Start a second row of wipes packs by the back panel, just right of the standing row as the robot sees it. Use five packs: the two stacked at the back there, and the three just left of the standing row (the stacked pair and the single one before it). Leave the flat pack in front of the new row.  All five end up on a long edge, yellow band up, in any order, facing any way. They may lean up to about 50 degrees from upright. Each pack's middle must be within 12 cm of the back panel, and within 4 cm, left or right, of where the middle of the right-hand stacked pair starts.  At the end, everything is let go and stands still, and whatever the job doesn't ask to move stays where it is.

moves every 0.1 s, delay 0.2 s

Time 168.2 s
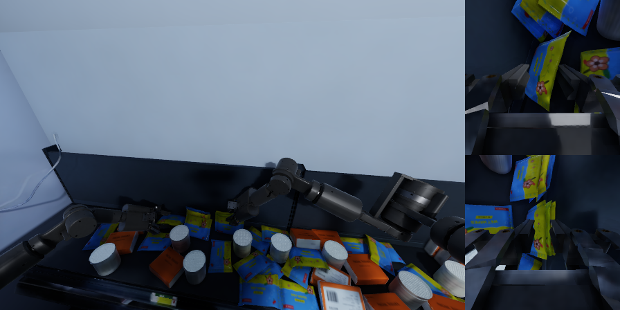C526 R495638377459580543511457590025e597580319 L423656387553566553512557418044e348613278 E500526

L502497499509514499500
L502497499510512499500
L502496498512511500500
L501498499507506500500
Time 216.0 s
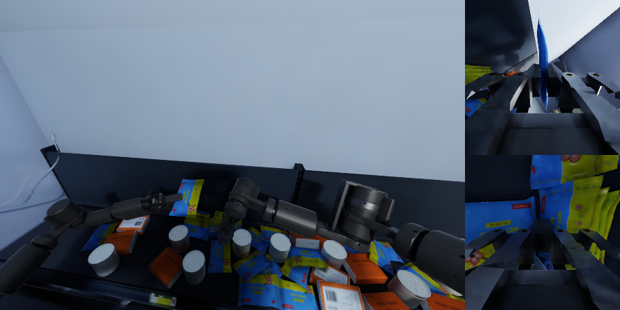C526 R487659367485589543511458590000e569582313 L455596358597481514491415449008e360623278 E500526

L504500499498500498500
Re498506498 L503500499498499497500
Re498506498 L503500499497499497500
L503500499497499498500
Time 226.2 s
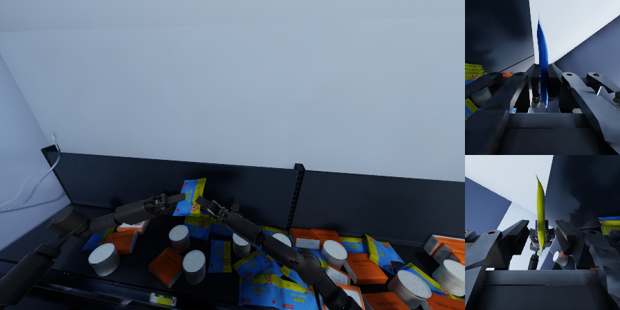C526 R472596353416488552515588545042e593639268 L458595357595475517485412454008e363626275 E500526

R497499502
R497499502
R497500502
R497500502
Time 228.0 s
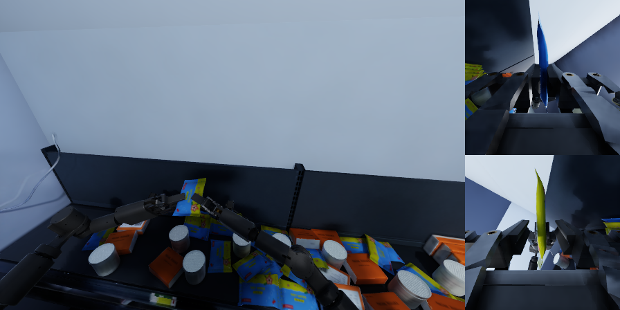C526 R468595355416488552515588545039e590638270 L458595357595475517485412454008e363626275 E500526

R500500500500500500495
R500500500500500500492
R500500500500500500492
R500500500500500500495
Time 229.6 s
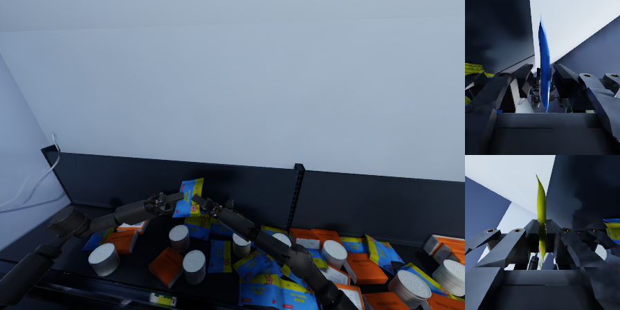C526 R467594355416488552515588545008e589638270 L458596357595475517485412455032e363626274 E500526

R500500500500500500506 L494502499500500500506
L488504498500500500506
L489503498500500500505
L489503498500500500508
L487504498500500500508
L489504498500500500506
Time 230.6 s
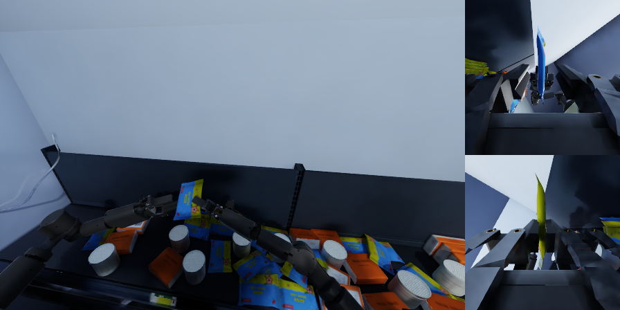C526 R468595355413492549519586547009e592636273 L450597356595474516484412455043e360626272 E500526

R511504502505493488500 L488502500
R510502503505495491500 L490502500
R509504502505495491500 L490502499
R511505503505493488500 L488502499
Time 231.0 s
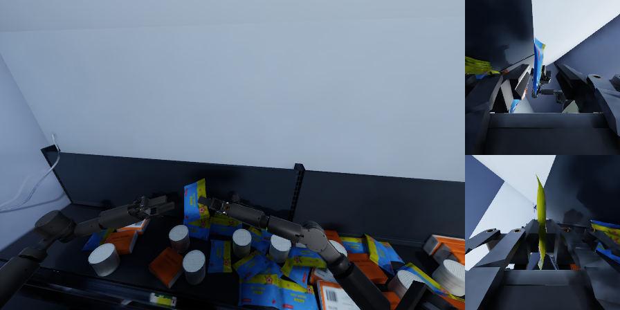C526 R473596356409502541526579556009e601630285 L445599355595474516484412455043e359625272 E500526

R508504503503495491500 L491502500
R508502504504495492500 L491502500
R510506503505493489500 L488502499
R508505503504495491500 L490501500
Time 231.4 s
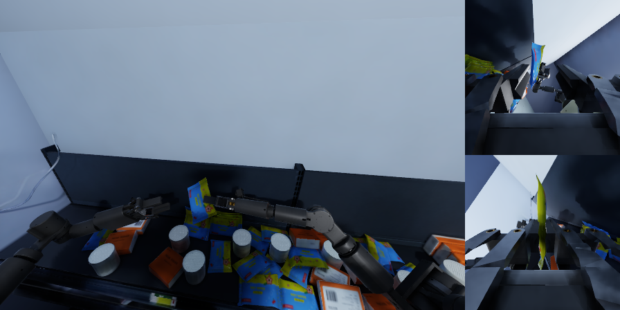C526 R477599356406515532533570564009e608621294 L440600355595474516484412455043e357624271 E500526

R508505503504494491500 L490501500
R510507503505492488500 L488502499
R508505503503495491500 L491502499
R507505503504495491500 L491502500
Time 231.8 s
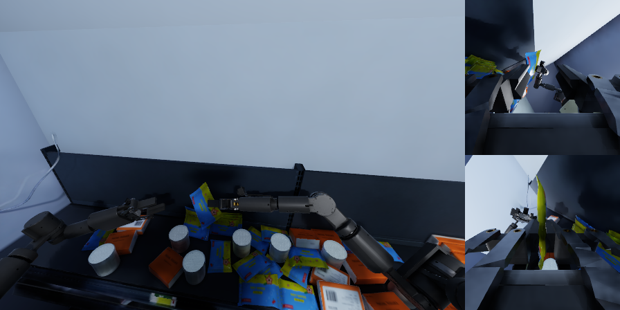C526 R480601357407525525535561571009e611615300 L436600355595474516484412455043e356623271 E500526

R508508505506493488500 L487502500
R506504504504495491500 L490501500
R506505503503495491500 L491501500
R508509504505493488500 L488502499
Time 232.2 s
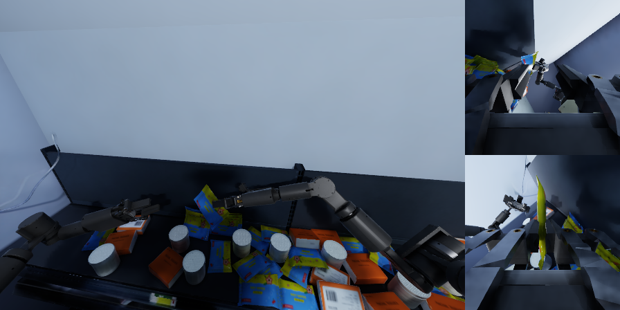C526 R484603360410539519538549579009e611605307 L431601355595474516484412455043e354622271 E500526

R506506504504495492500 L490502499
R505506503504494491500 L496501500
R507510505505492488500
R505507504503495492500
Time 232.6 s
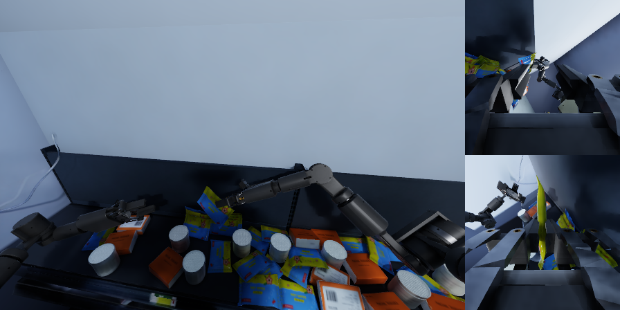C526 R486606361414550514537539584009e609598312 L428601355595474516484412455043e353621271 E500526

R504506504504496491500
R506510505506493487500
R504506504504495492500
R503507504503495492500
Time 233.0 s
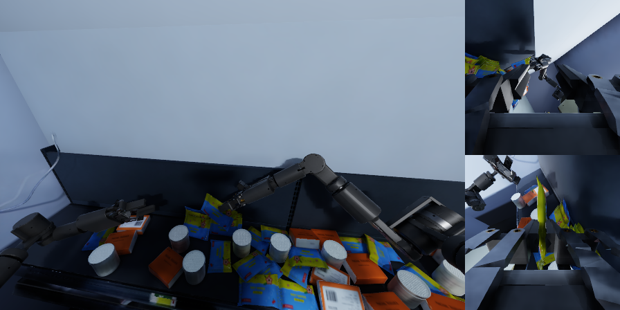C526 R489611362422562510533527590009e605590315 L428601355595474516484412455043e353621271 E500526

R505511505505492488500
R503507503504495491500
R503508504504495491500
R504511505505493488500
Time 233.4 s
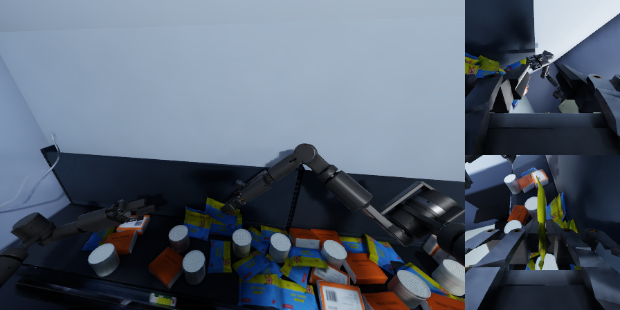C526 R490614364431572508528517595009e600582318 L427601355595474516484412455043e353621271 E500526

R502507504503496491500
R501506503503495492500
R502510503504494491500
R502509504504495491500
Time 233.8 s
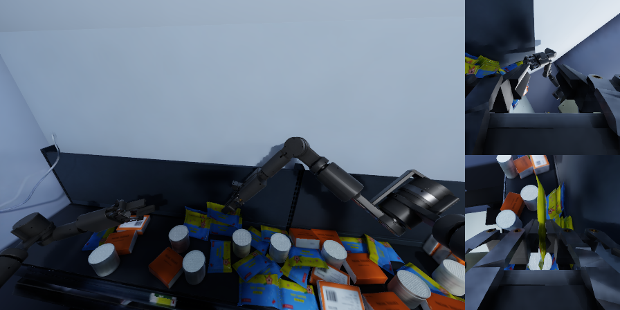C526 R492618366442581507521506598009e593575320 L428601355595474516484412455043e353621271 E500526

R501507503503496493500
R500507502502497496500
R501507502502498497500
R501506502501499497500
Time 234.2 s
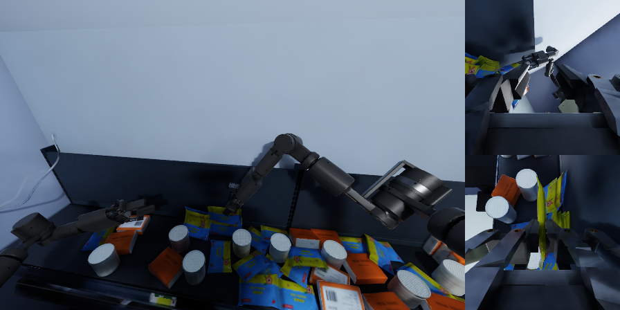C526 R492621367450586507515500599009e587571320 L427601355595474516484412455043e353621271 E500526

R500505502501499498500
R500505502501499498500
R500505502
R500504501
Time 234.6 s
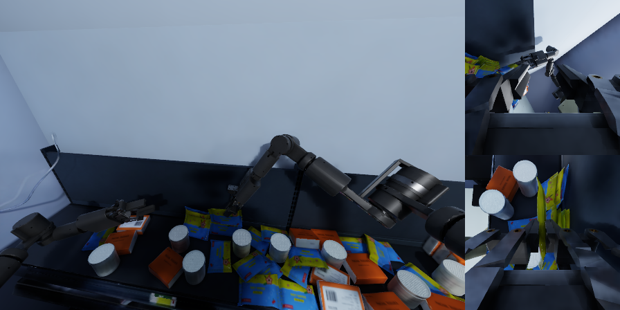C526 R493624368454588508513498599009e585570320 L427601355595474516484412455043e353621271 E500526

R500504501
R500504501
R500504501
R500503501
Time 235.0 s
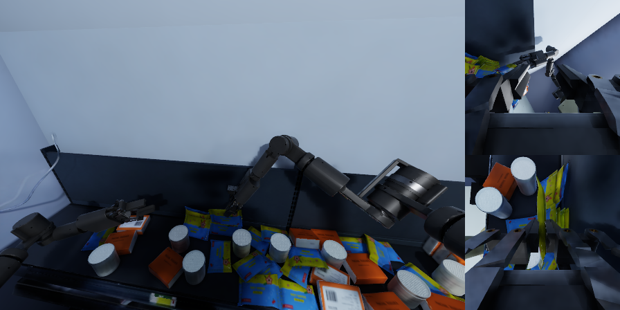C526 R493625369454588508513497599009e585570320 L427601355595474516484412455043e353621271 E500526

R500503501
R500504501
R500504501
R500504501
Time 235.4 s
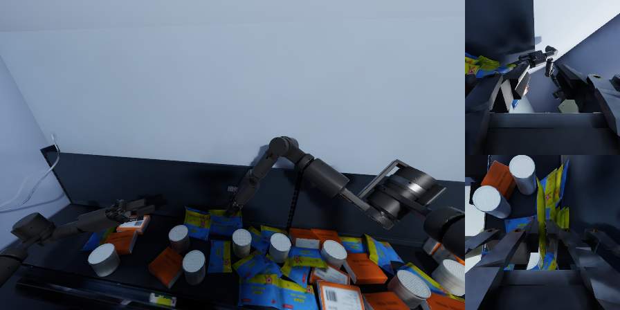C526 R493626369454588509513497599009e585570320 L427601355595474516484412455043e353621271 E500526

R499504501
R499503501
R500503501
hold
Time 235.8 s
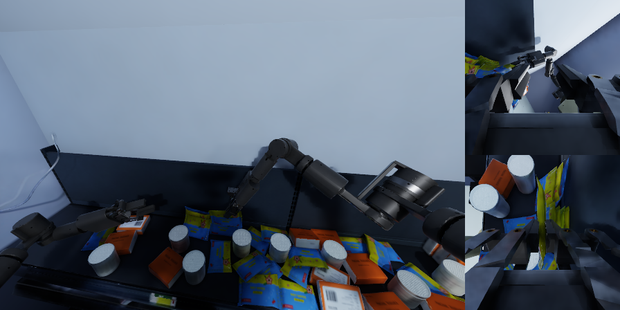C526 R493628370454588508513497599009e584571320 L427601355595474516484412455043e353621271 E500526

hold
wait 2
R497501500500496500500
R495502500499493500500
R496506500498495500500
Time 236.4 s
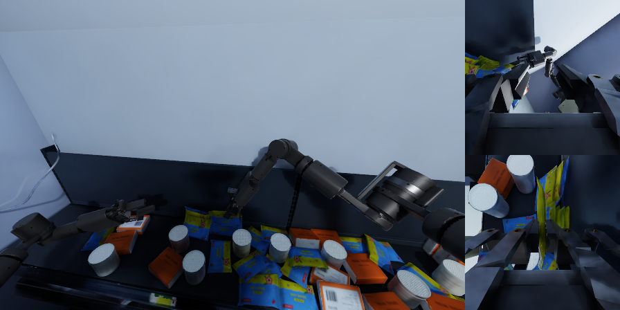C526 R493629370454588508511497599009e584571319 L427601355595474516484412455043e353621271 E500526

R496509500498496500500
R498512500
R499514500
R500509499
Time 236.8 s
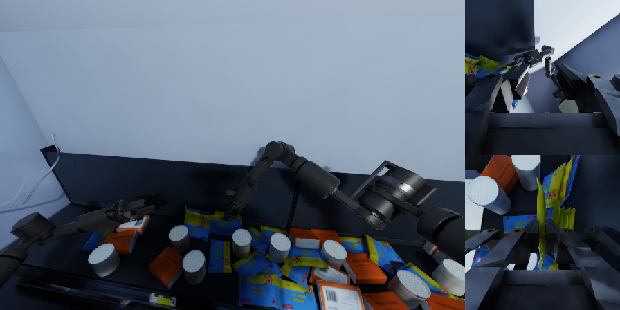C526 R491632370454589502503499600009e579570319 L427601355595474516484412455043e353621271 E500526

R500508499
R500511500
R500509500
R500508500
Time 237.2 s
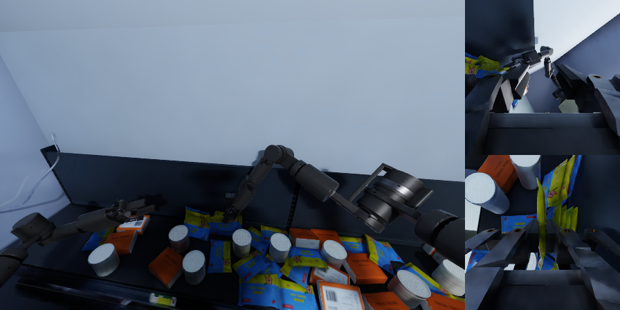C526 R490636370453588502503499600008e579572318 L427601355595475516484412455043e353621271 E500526

R500509500
R500509500
R500506500
R500506500
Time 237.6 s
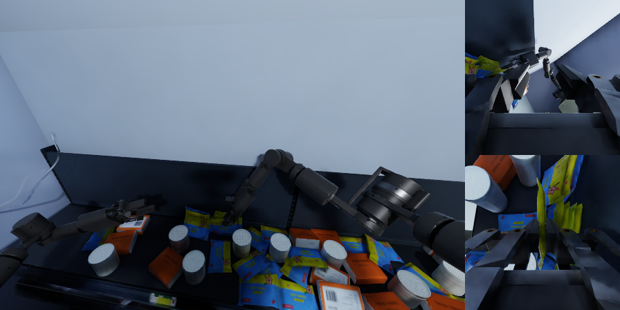C526 R490639370453588502503499600008e579574318 L427601355595475516484412455043e353621271 E500526

R501506500
R500506500
R500505500
R500504499
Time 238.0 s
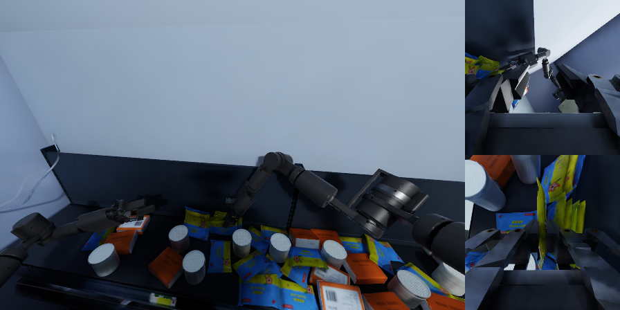C526 R491642370453588502503499600008e579576318 L427601355595474516484412455043e353621271 E500526

R500504500
R500504500
R500504500
R500504500
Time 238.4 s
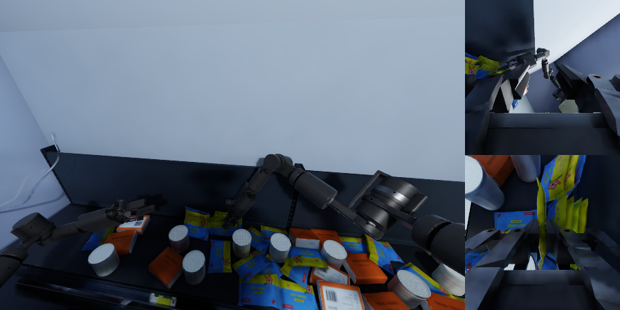C526 R491643370453588502503499600008e579577318 L427601355595474516484412455043e353621271 E500526

R500504499
R500504499
R500504500
R500503500
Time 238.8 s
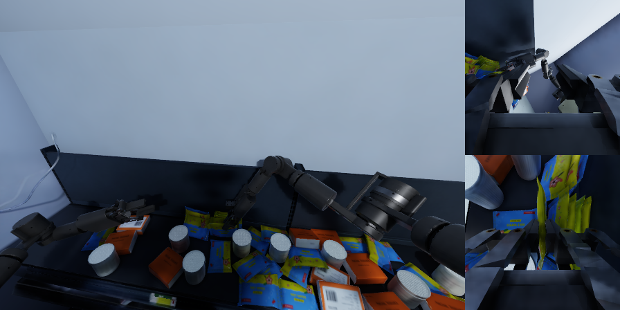C526 R491645370453588502503499600008e579578318 L427601355595474516484412455043e353621271 E500526

R500504499
R500504499
R500503500
R500502500
